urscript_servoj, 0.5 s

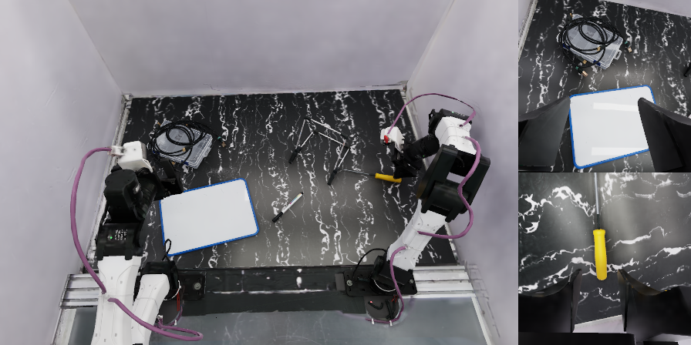R joints -26 115 90 -73 -31 -99, 346 -410 71, 13 50 -86, 95 -30 -3, 45. L joints 1 35 47 -35 1 -9, 239 294 249, 93 -2 -37, 5 -98 17, 88. Camera -176 30 968, 50 1 -87, -2 -100 -2
servoj([-0.4534, 2.0011, 1.5622, -1.2695, -0.5493, -1.7360]) # right
rq_move(125) # right
servoj([0.0091, 0.6117, 0.8284, -0.6065, 0.0252, -0.1630]) # left
rq_move(0) # left

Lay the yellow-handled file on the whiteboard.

servoj([-0.4680, 1.9868, 1.5266, -1.2484, -0.5216, -1.7985]) # right
rq_move(129) # right
